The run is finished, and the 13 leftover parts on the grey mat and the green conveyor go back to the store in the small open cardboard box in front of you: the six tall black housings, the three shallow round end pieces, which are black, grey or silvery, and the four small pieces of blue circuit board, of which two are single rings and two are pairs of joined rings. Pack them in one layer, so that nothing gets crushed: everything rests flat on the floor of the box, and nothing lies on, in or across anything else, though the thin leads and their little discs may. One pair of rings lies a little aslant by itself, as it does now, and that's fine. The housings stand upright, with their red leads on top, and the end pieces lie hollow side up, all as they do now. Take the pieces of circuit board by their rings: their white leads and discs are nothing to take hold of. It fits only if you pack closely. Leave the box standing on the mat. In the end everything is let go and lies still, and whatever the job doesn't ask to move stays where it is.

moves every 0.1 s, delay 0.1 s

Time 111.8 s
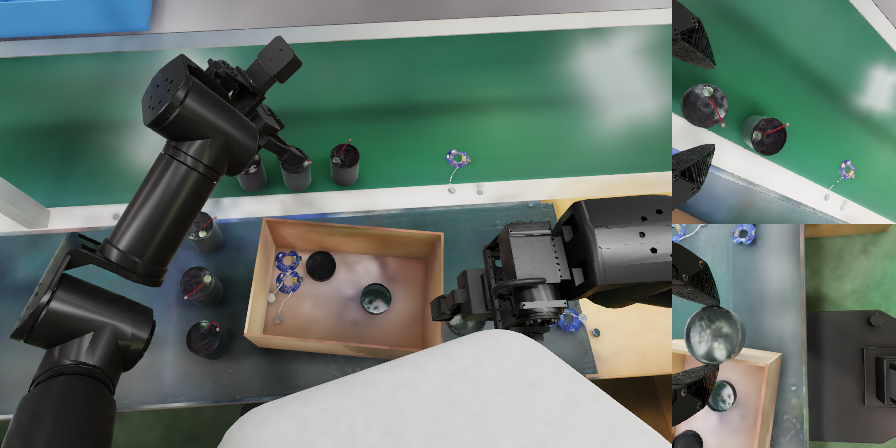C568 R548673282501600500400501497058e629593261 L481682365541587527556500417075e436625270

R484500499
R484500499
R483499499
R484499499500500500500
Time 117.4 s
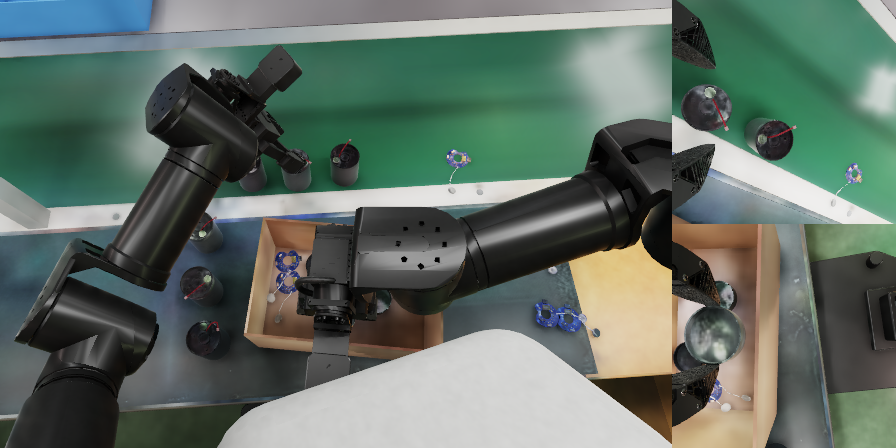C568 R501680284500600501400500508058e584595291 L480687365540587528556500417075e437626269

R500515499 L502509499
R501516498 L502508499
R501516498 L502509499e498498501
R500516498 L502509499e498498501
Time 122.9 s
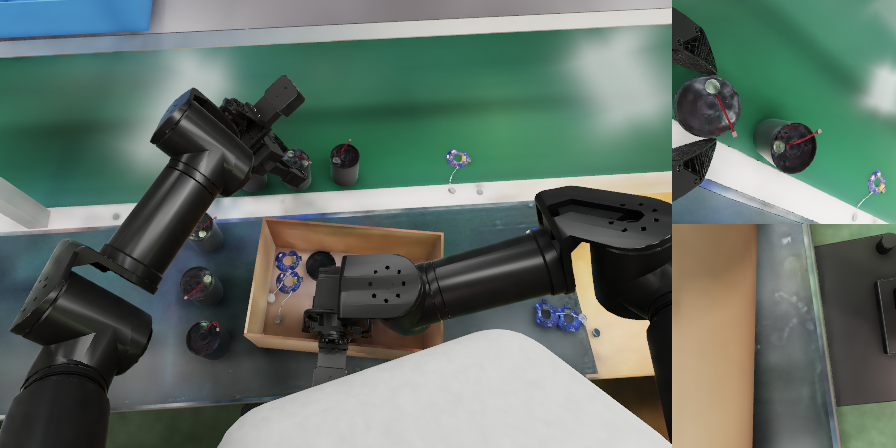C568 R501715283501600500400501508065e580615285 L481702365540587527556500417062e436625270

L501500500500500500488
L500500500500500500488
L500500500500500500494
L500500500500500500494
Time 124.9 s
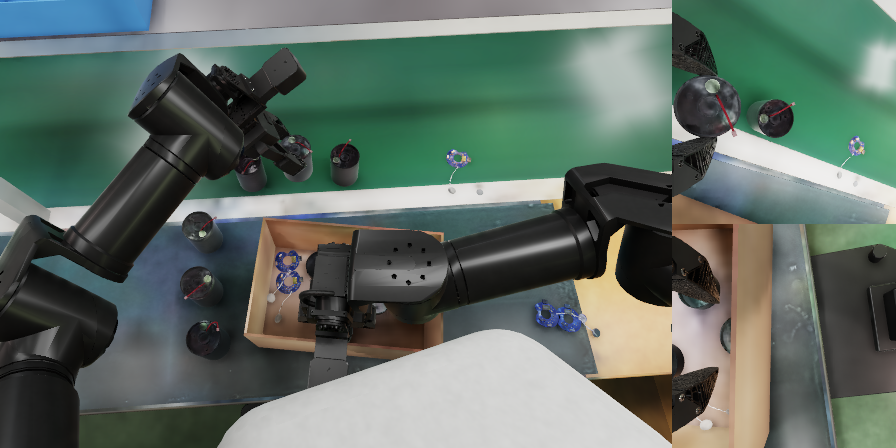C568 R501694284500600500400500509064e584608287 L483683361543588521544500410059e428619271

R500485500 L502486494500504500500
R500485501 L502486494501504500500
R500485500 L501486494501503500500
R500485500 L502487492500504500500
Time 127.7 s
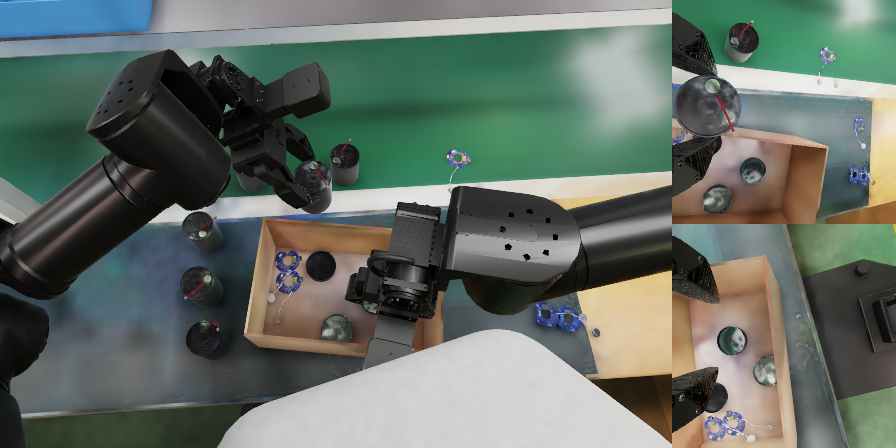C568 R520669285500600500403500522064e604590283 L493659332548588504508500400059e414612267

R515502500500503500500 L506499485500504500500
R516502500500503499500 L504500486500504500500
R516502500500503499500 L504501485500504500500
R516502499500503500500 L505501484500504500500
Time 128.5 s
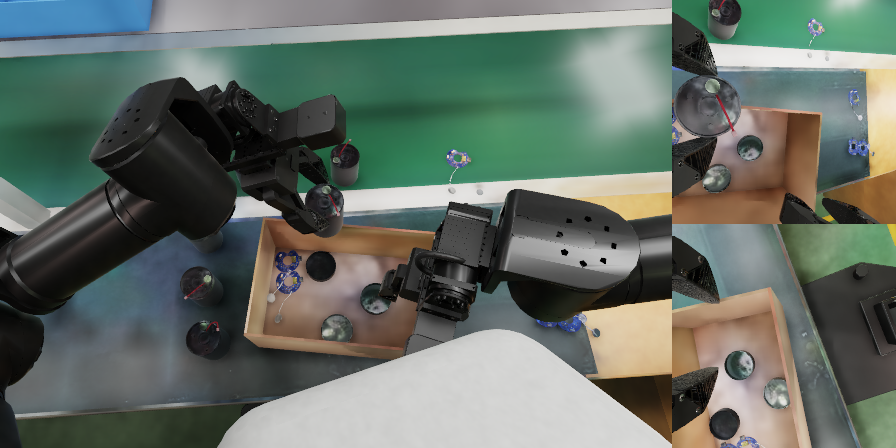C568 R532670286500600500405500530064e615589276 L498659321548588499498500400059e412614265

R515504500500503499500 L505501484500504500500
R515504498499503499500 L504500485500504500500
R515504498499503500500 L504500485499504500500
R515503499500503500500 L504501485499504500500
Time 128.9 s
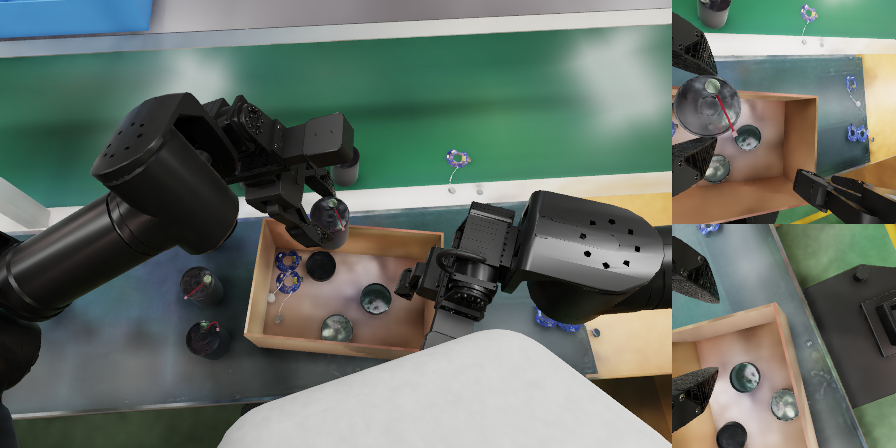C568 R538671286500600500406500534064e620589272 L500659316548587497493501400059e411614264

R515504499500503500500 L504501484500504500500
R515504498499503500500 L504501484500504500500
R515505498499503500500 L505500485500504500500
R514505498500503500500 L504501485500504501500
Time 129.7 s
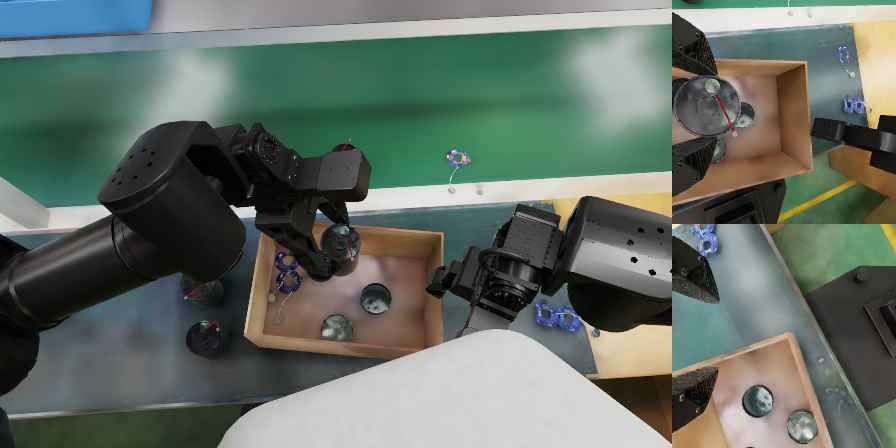C568 R549674287500600501409500543064e629588262 L504659305548588492482500402059e411615263

R515505499499504500500 L505501484500504500500e501506497
R514506499500503500500e509505485 L504501485500504500500
R515506498500503500500e508505485 L504500490
R515506498499504500500 L502499496
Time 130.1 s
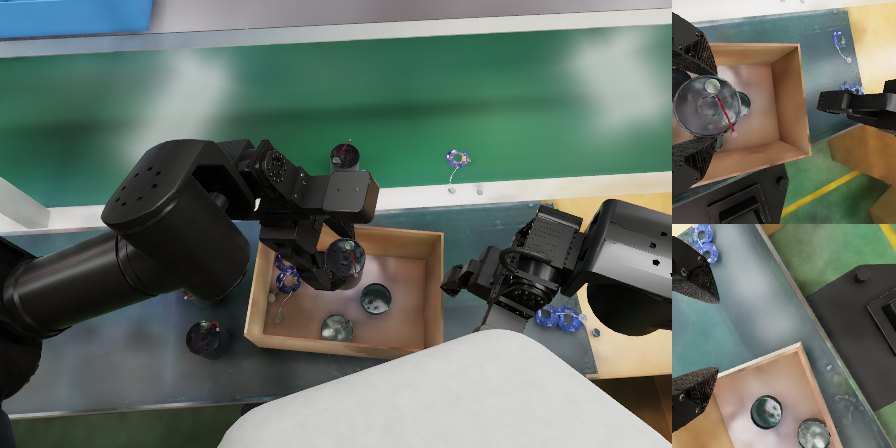C568 R555676287500600501412499547064e632589256 L505659299547588490478500403059e411616262

R515505499499504500500 L501500498
R515506499499503499500
R515506499500503499500
R514506499500504500500
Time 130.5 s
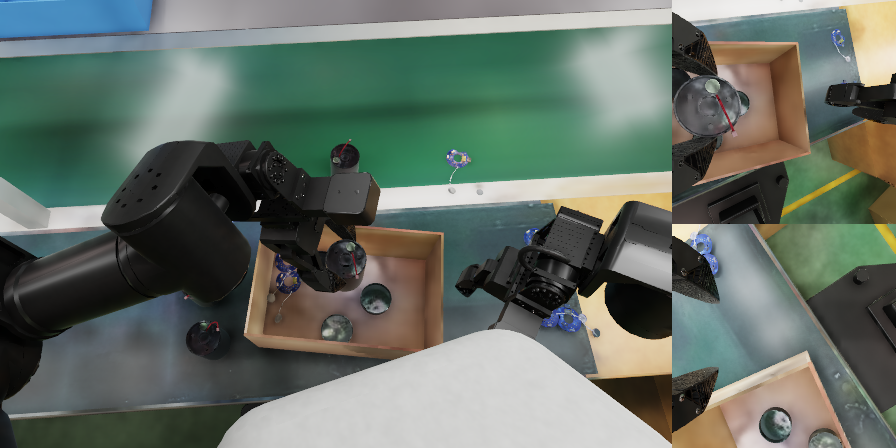C568 R561677287500600500414500551064e635589251 L506659299547588489477500403059e411616262

R515506498499504500500
R515506498499504500500
R515506498499504500500
R515506498499504499500
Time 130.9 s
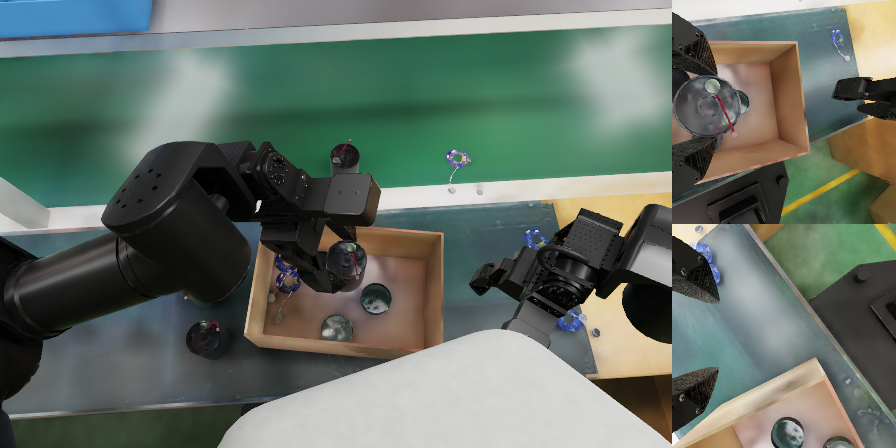C568 R566679288500600501417499556064e637588246 L506659299547588489477500403059e411616262

R515506499500504499500
R515506498500504500500
R515507498499504500500
R515507498499504500500
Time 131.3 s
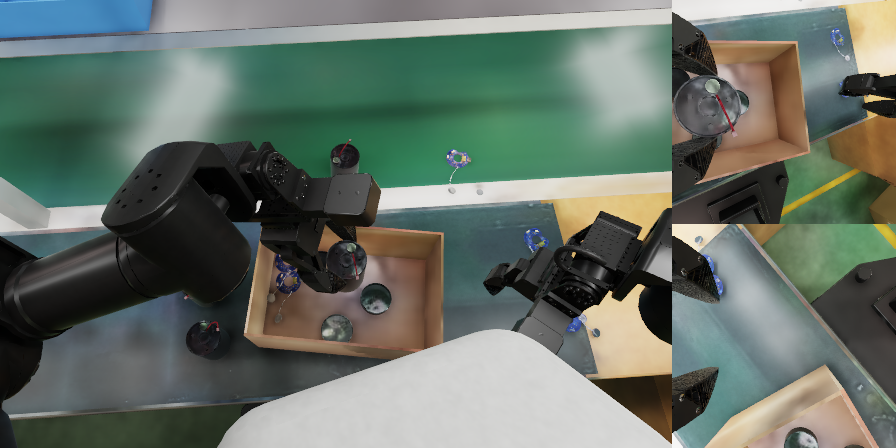C568 R572681288500600501420499560064e639588241 L506659299547588489477500403059e411616262

R515506498499504500500
R515506498499504500500
R514506499499504500500
R515506498499504499500
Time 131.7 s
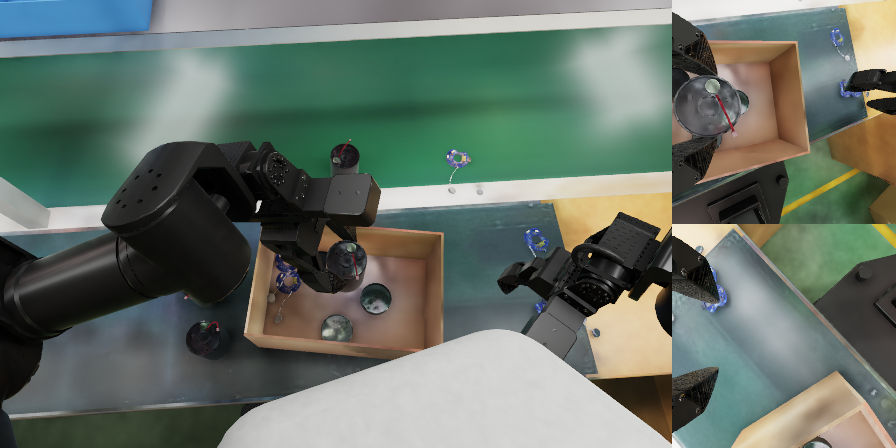C568 R577683288500600501424499565064e640587237 L506659299547588489477500403059e411616262

R515506498500504499500
R514506498500504500500
R515506497499504500500
R515506498499504500500
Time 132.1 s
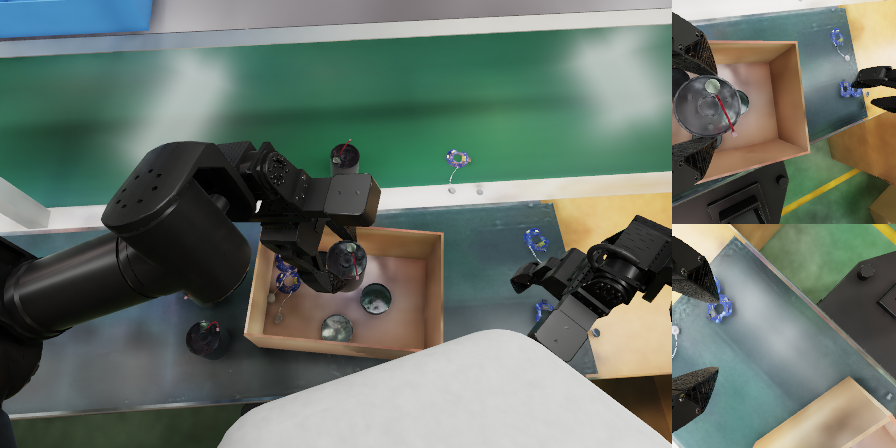C568 R583684289500600501427499569064e641587234 L506659299547588489477500403059e411616262

R515506498499504500500
R515506498499504500500
R515507498499505500500
R514507498499505500500
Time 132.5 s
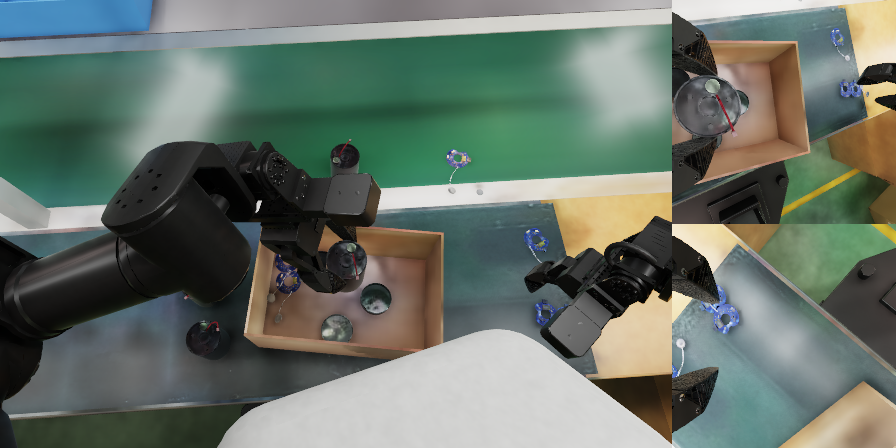C568 R589686289500600501431499573064e642586230 L506659299547588489477500403059e411616262

R514507497499504499500
R515506497499504499500
R515506498500505500500
R515507498500505500500
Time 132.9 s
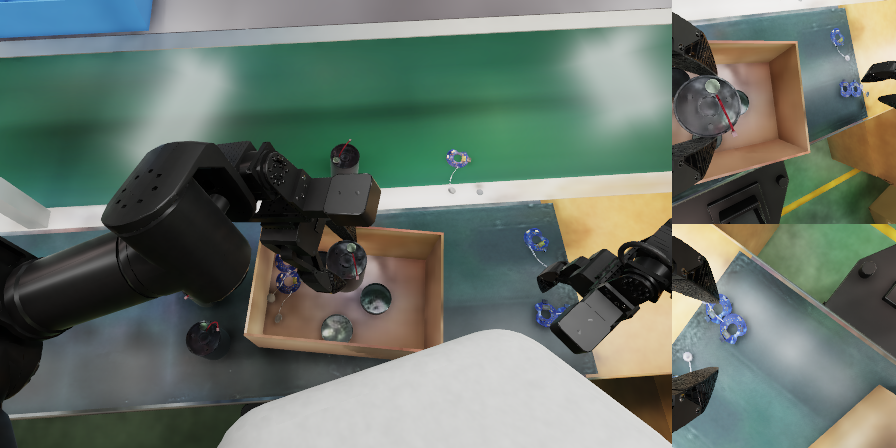C568 R594688289500600501436500577064e642586228 L506659299547588489477500403059e411616262

R514507497499505500500
R514506497499504500500
R514507498499504500500
R513508498499505500500
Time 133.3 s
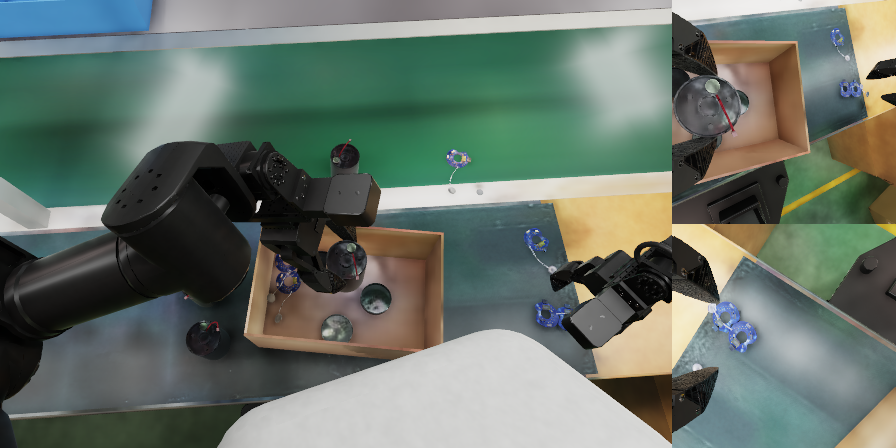C568 R600690290500600501441499581064e643585226 L506659299547588489477500403059e411616262

R512507497499504500500
R511507497499504500500
R510506497499504500500
R509506497499503499500
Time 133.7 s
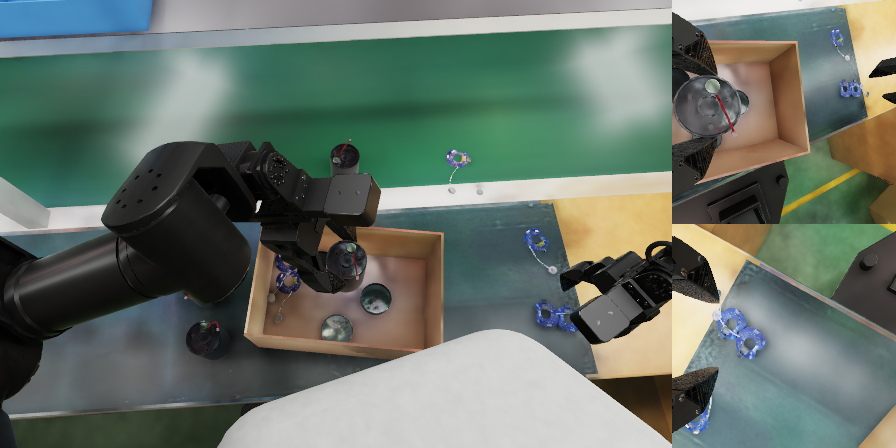C568 R604692290500600501446499584064e643585225 L506659299547588489477500403059e411616262

R508506498499503499500
R507506498
R506506498500502500500
R504506497
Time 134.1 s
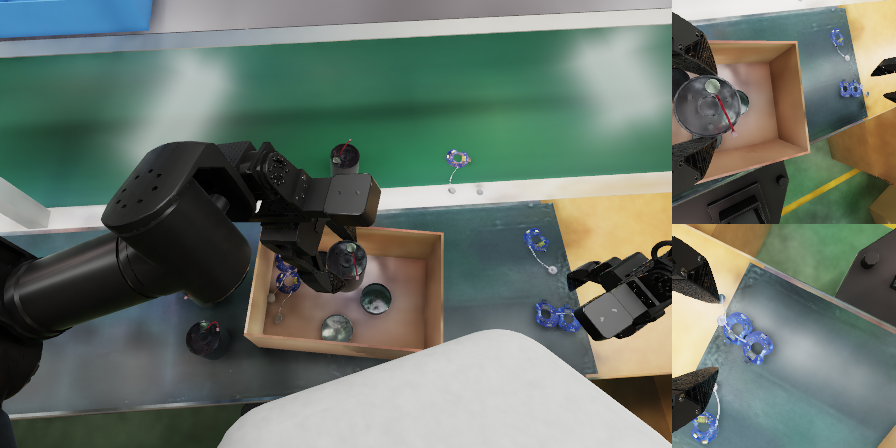C568 R607694290500600501449500586064e643585224 L506659299547588489477500403059e411616262

R504505496499502500500
R504505497
R504505498499502500500
R504505497
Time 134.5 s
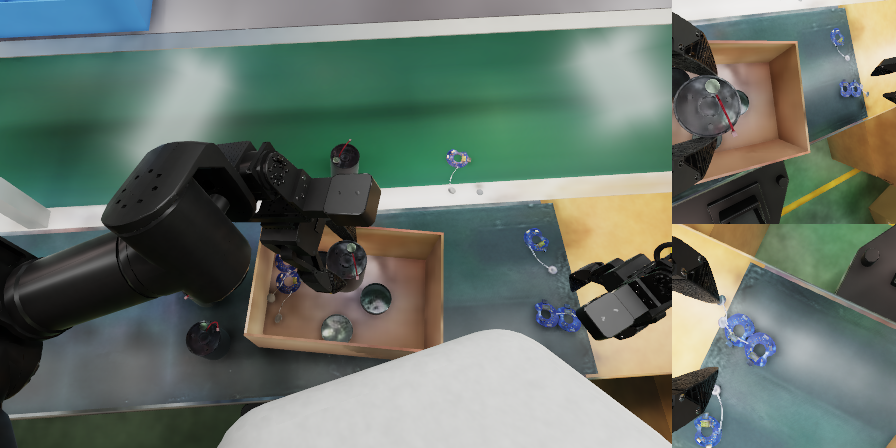C568 R609695290500600501451500587064e643585224 L506659299547588489477500403059e411616262

R503505497500502500500
R502504497
R501504497e500497504
R501505497499501500500e500497505
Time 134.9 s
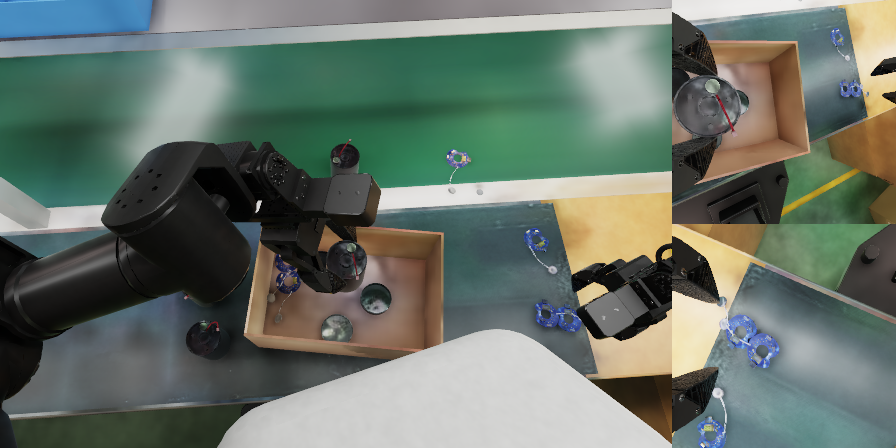C568 R610697290500600501453499589064e643585224 L506659299547588489477500403059e411616262

R501505497
R501505497499501500500
R501505499499502500500
R501505499
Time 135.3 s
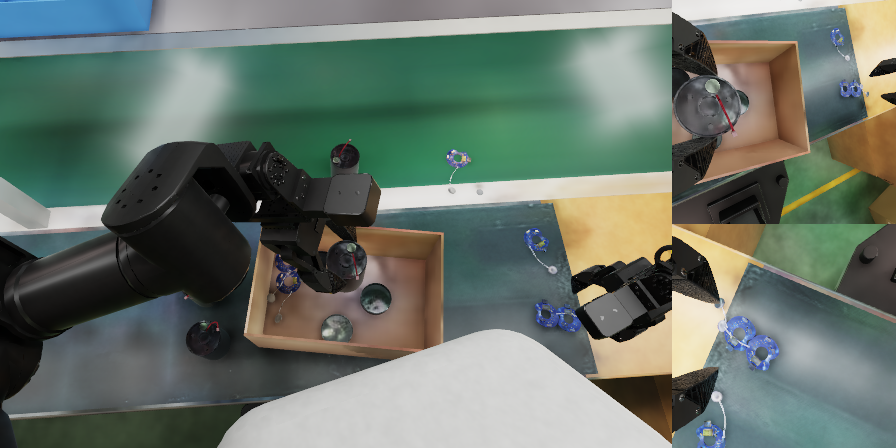C568 R611698290500600500455500589064e643585225 L506659299547588489477500403059e411616262

R501505498
R501505497500501500500
R500503497
R500502497
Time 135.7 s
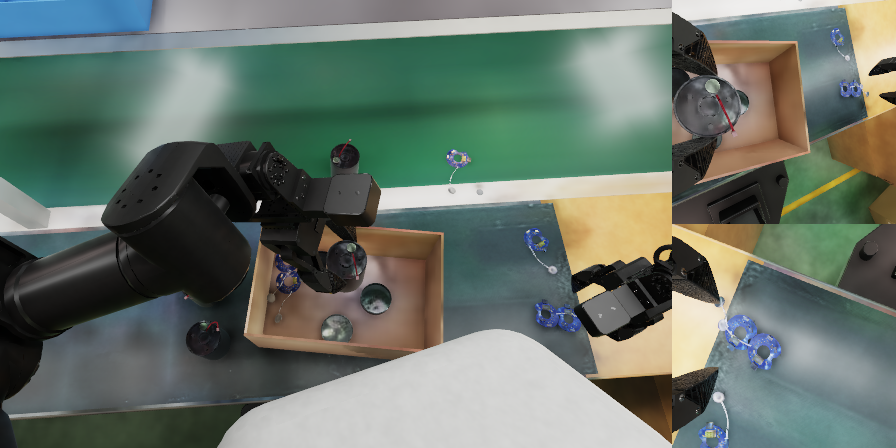C568 R611699290500600501457499590064e643585226 L506659299547588489477500403059e411616262

R499502497
R500502497
R500501497
hold
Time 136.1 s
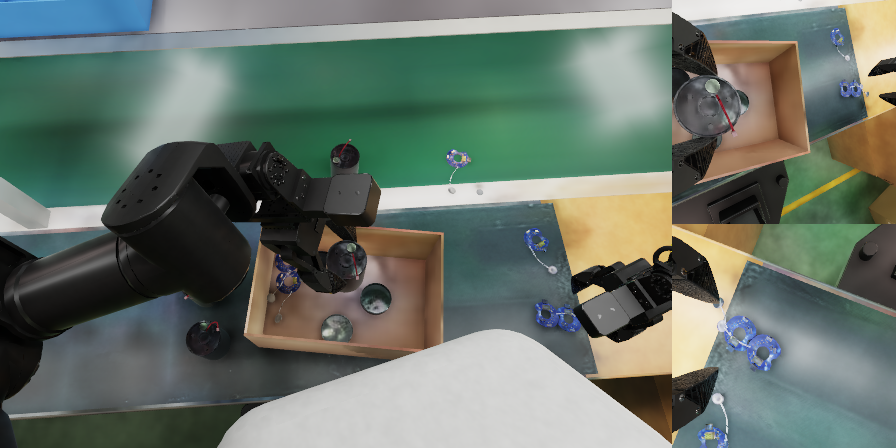C568 R611700290500600501457499590064e643585226 L506659299547588489477500403059e411616262

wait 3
R500504499 L499506500
R500508499 L499512500
R500511500 L498515500
R500511500 L496516501
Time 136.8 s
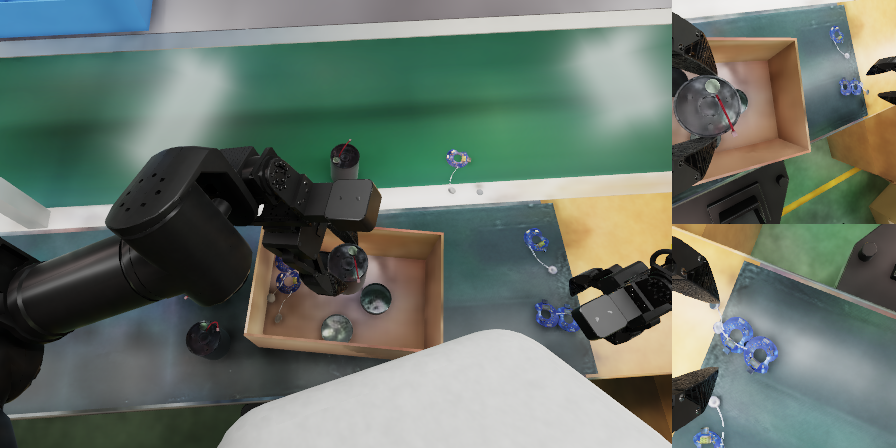C568 R611702289500600500457500590064e643585227 L506661298547587489476501403059e411618262

R500509500 L496515501499498501500
R500508500 L497516502
R501507501 L498516502
R501506500 L498516501
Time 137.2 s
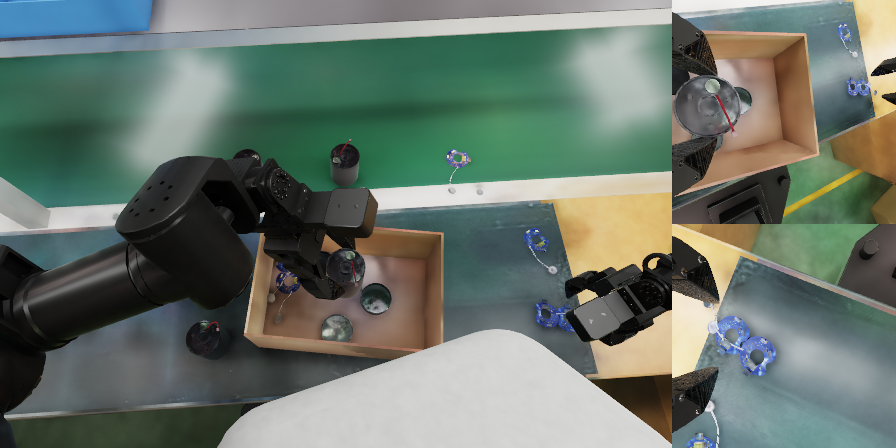C568 R611705289500600500457500590064e642587228 L506667298547588489477500403059e411620260

R500506500 L498516501
R500506500 L498517501
R500507501 L498517501
R500507501 L497517501
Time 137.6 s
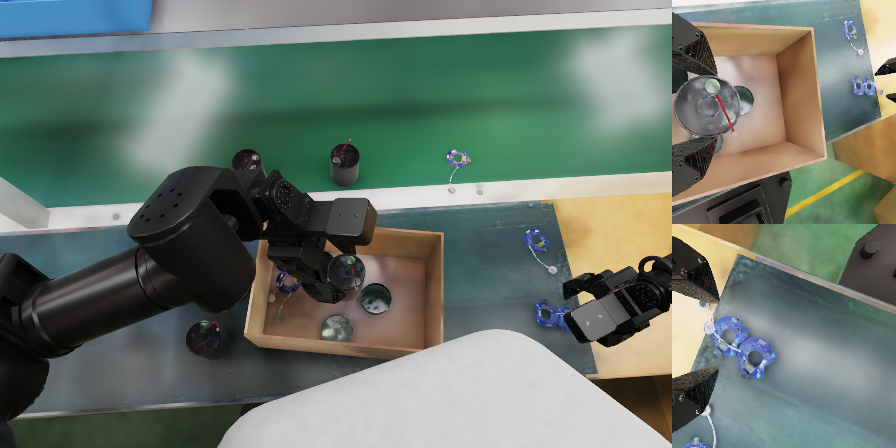C568 R611707289500600500457500590064e642587229 L506673298547587489477500403059e411622258

R500506500 L497516502
R501507500 L497516502
R500508501 L498516501
R500509501 L498516501
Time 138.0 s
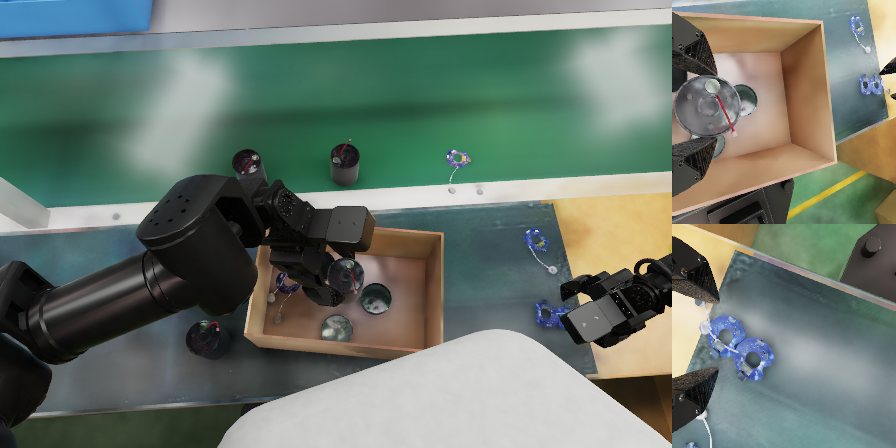C568 R611710289500600500457500590064e642588231 L506679298547587489477500403059e411624256

R500509501 L498516501
R501509500 L497517501
R500509500 L498517501
R500507500 L498513501
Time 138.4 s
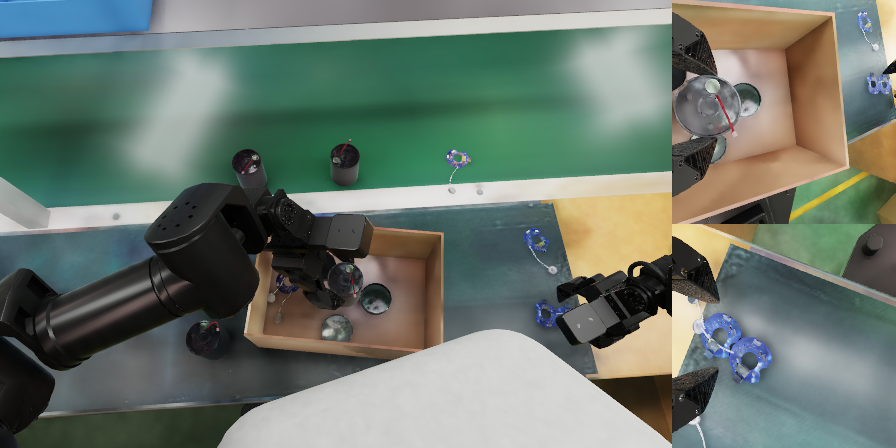C568 R611714289500600500457500590064e641590232 L506685298547587489477500403059e411626255

R500504501 L498511501e501507494
R501503501 L499511501e502508494
R500503501 L499512500
R500502501 L499511502
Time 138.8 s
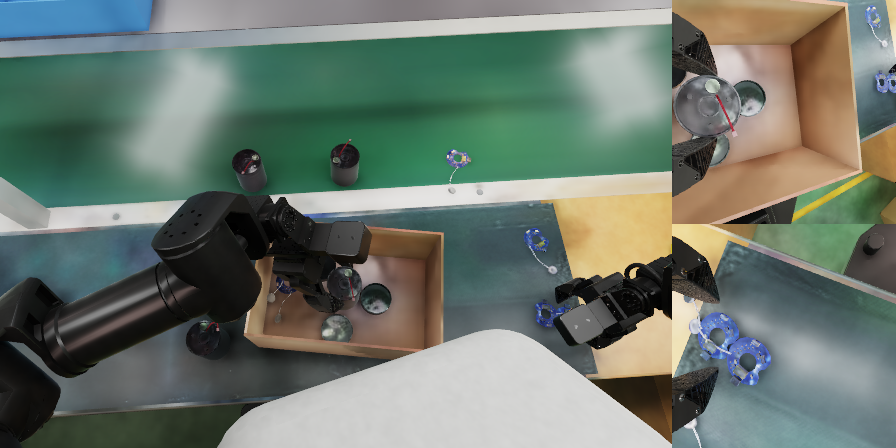C568 R611715289500600500457500590064e641590233 L505690298547588488477499403059e412628253

R500502501 L499509502
L499509501
L499509501
R500501501 L499507501
